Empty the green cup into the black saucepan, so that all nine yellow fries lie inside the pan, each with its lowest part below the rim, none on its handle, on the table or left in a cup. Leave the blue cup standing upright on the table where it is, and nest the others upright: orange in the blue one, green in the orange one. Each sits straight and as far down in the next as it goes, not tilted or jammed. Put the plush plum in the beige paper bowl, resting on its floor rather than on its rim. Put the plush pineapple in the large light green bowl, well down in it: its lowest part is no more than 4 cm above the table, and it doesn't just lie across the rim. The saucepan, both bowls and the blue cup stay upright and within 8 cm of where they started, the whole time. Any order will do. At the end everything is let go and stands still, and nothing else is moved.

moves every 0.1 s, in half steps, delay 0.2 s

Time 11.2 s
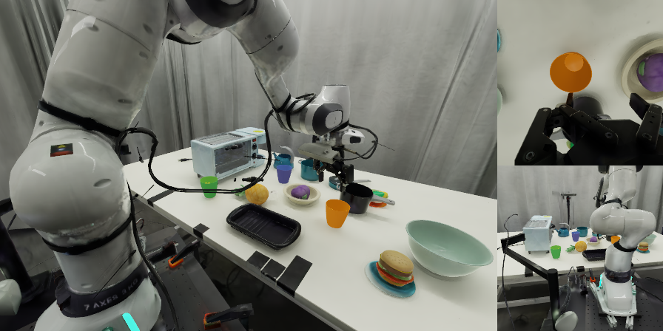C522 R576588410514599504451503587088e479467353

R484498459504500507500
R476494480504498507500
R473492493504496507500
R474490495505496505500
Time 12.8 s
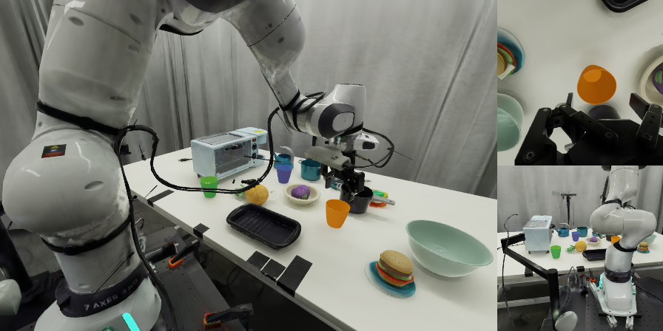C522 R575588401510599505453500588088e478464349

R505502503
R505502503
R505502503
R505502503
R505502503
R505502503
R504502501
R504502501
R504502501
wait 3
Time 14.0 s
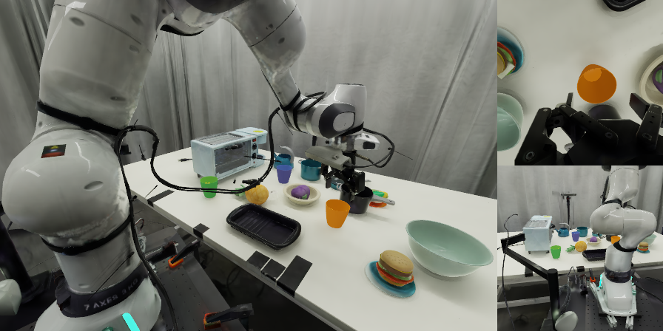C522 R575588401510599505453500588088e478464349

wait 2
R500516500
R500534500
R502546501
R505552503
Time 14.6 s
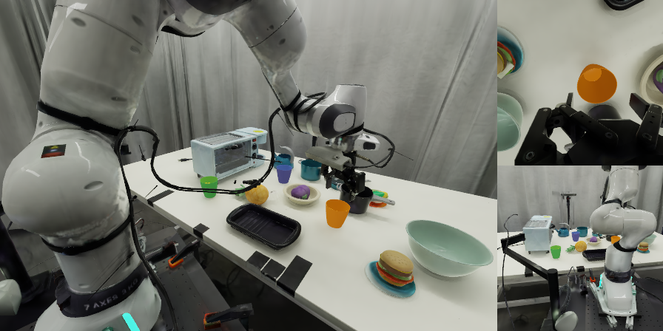C522 R575589401509599505453500588088e479465349

R510548507
R511540509503500495500
R512534511505500495500
R512528511505500495500
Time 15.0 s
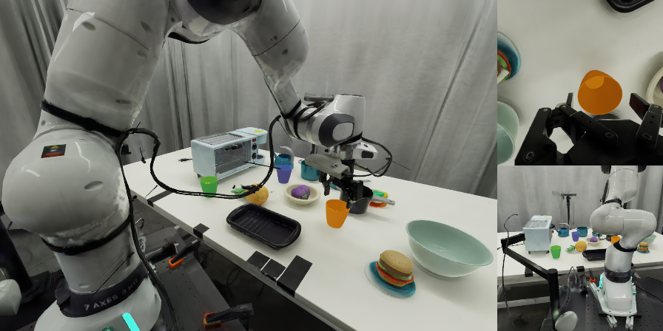C522 R575596401508600503453501588088e482467351

R511526509505500495500
R511526509505500495500
R509520510505500495500
R509512510505500495500
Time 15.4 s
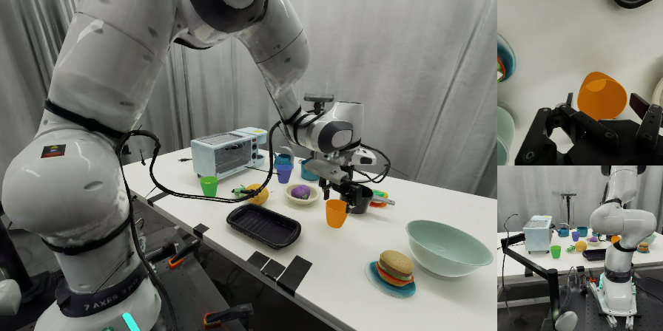C522 R575600401508600503453501588088e483469352

R509506510505500495500
R509502508505500495500
R507500509505500495500
R504500507
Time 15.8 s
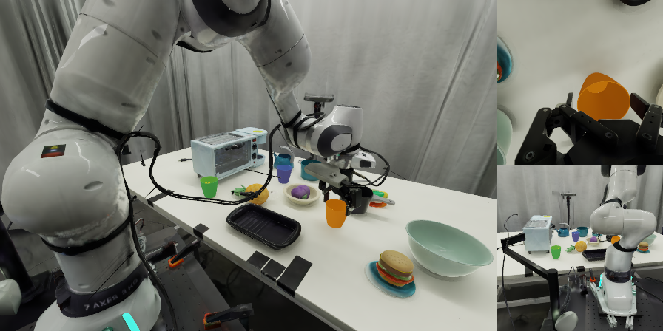C522 R576602401509600503453501588088e484470353

hold
hold
R497502497
R495502495
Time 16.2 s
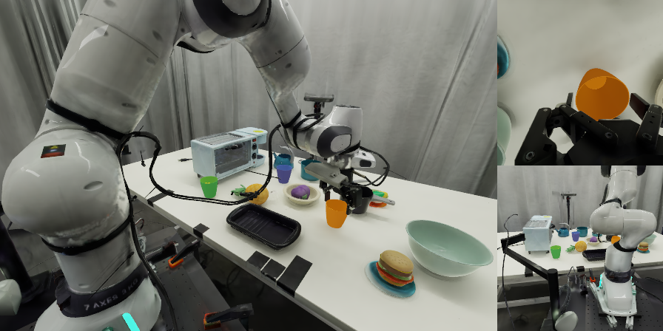C522 R577601402511599505453501588088e484471353

R495500497
R495500497
R498498499
R498496499
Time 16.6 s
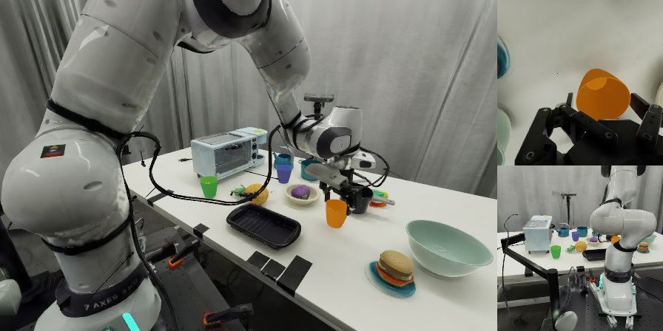C522 R577602402511599505453501588088e484470353

R498496499
R498496499
R498496499
R498496499
R498496499
R498496499
R498496499
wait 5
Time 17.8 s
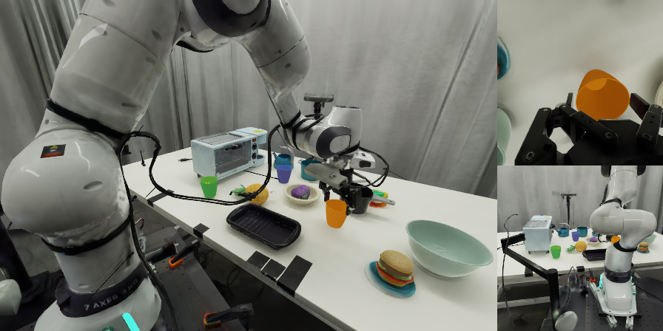C522 R576602402511599505453501588088e484470353

hold
R502500501500500500460
R502500501500500500460
R502500501500500500460
R502502501500500500460
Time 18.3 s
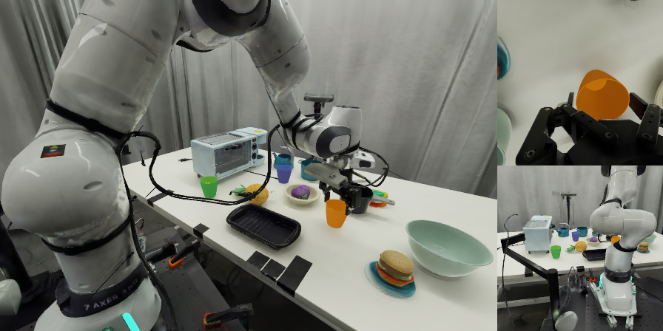C522 R576602402511599505453501588077e484470352

R502502501500500500460
R502502501500500500460
R501502502
R501502502
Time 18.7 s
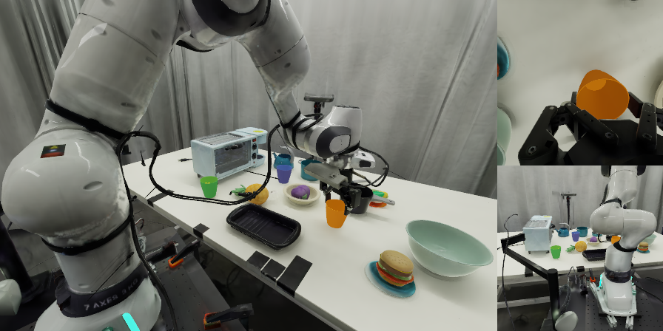C522 R576601402511599505453501588077e483469352

R502502501
R502502501
R502478501
R502454501
R496422509
R490396517499498502490
R472384554499492504490
R455382590497486503490
R440398625497480503490
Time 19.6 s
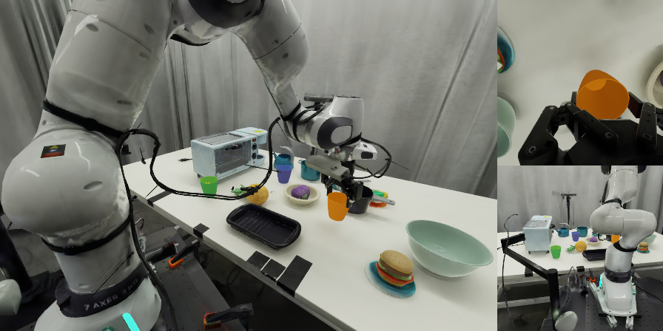C522 R577591405512599507452499588077e480466351

R434420642494478502490
R434442648492480502490
R440458648490482501490
R447470648490482501490
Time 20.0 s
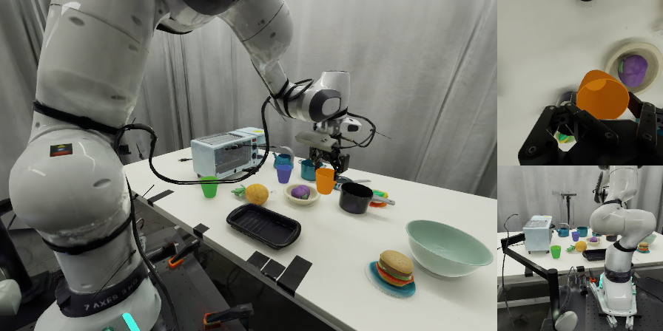C522 R567576426510599511441497581077e475463353

R454482653491482498490
R457494656491484498490
R460502659491484498490
R461510661491484498490
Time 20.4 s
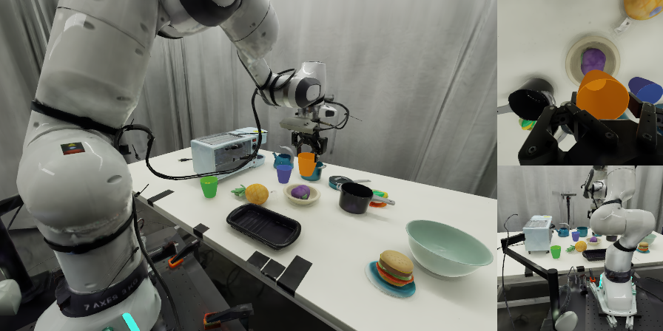C522 R556570449508599512432497573077e473466360

R462514665491482498490
R469524652491484498490
R474532641491488496490
R489540605491492496490
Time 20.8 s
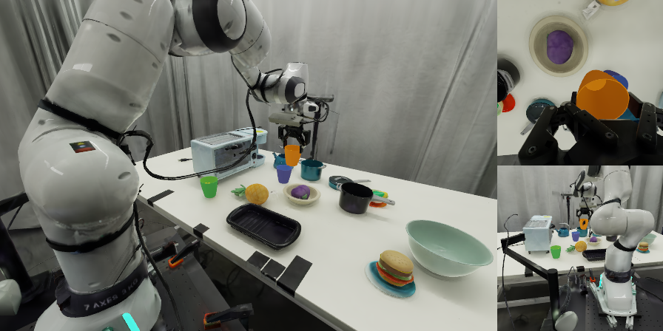C522 R546570473506599513423496564077e474475369

R499546575491498496490
R510538543491502496490
R516526520493504496490
R516514506493506496490
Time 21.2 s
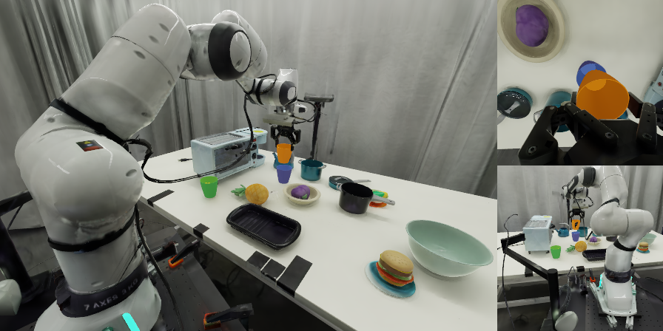C522 R542575487505599513419497559077e475485378

R513506501493506496490
R509504495491506496490
R509506493491506496490
R505508496493506496490
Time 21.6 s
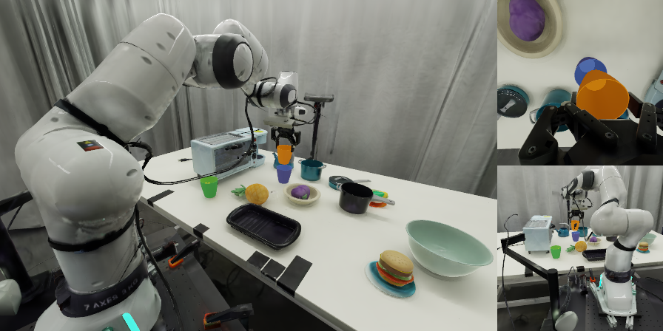C522 R543575488505599512419497559077e476488379

R502508501495504497490
R501506502
hold
hold
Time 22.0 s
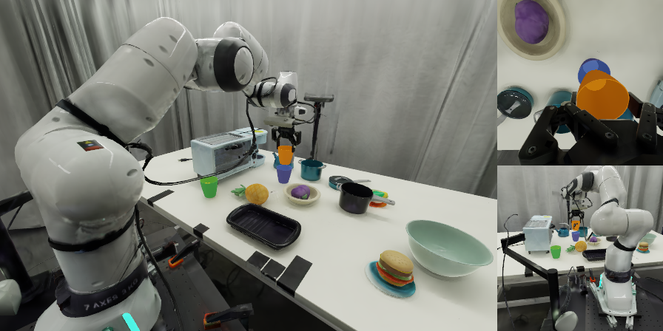C522 R543576488507599509421500561077e476490380

R503498497
R501498496
hold
hold
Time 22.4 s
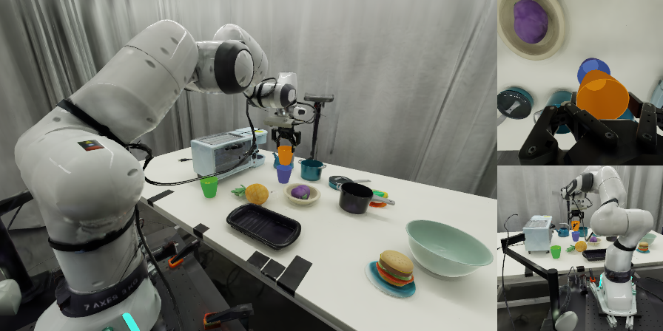C522 R544576488507599509421500561077e476490381

hold
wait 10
R499496498
R500496500
hold
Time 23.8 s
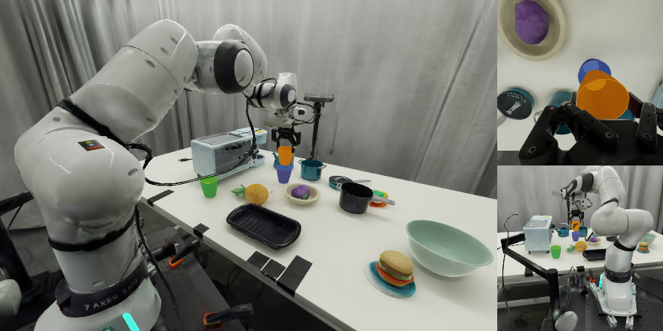C522 R544577488507599508421501561077e476490381

hold
hold
hold
hold
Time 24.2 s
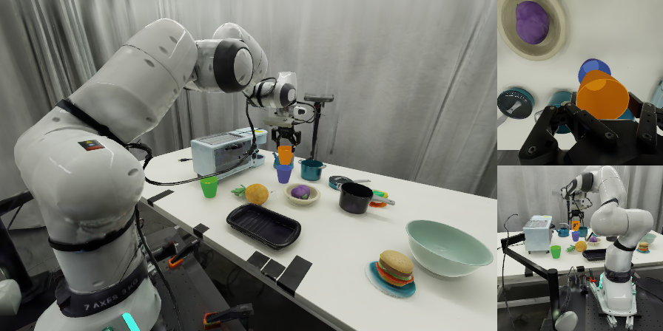C522 R544576487507599508421501561077e476490381

R498522501
R498544501
R499562502
R502574506
R503572510
R506568513
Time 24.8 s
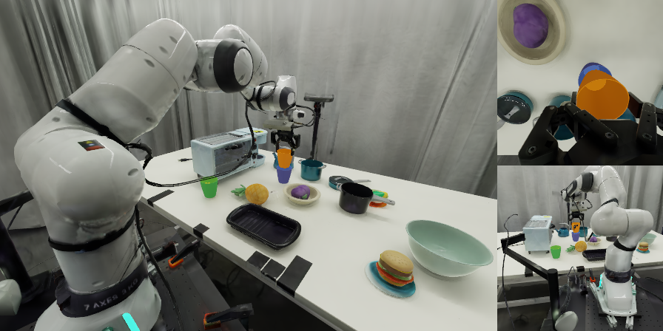C522 R542582486507600507421501561077e476490381

R506558515
R507550517
R507544517
R507542517
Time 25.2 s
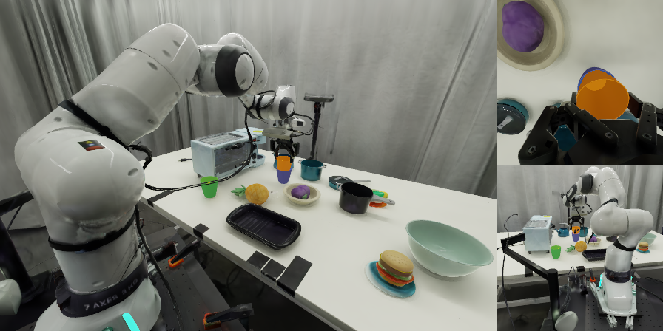C522 R542590485506600507421501561077e477493382

R507542517
R507542517
R507534517
R506524515
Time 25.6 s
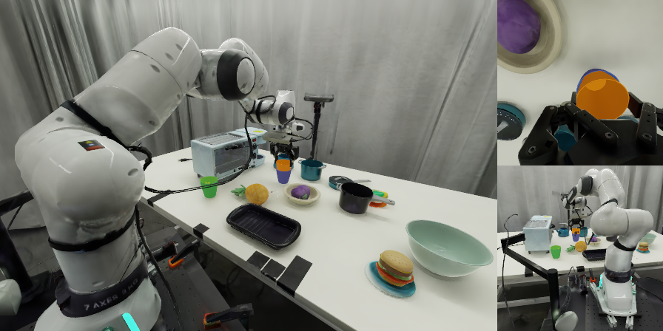C522 R542595485506600507421501561077e477494382

R506516515
R507512517
R506510515
R506510515
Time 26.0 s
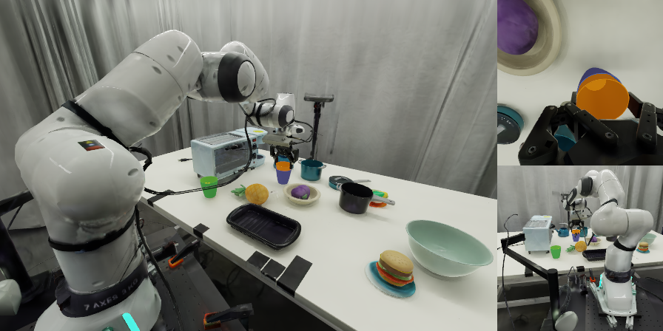C522 R542596485506600507421501561077e478496383

R506510515
R506508513
R505506511502500499514
R505502509502500499511
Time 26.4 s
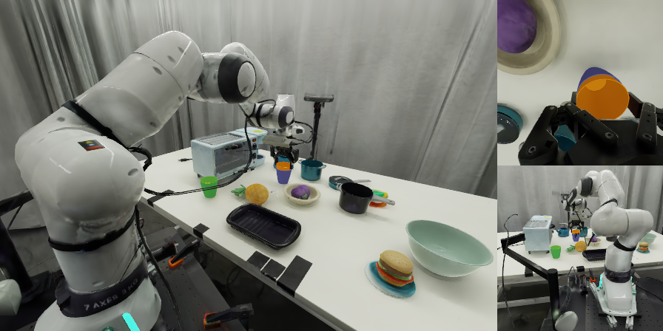C522 R543598486507599508421500561077e478496383

R502502506502500499511
R501500504500500500506
hold
hold
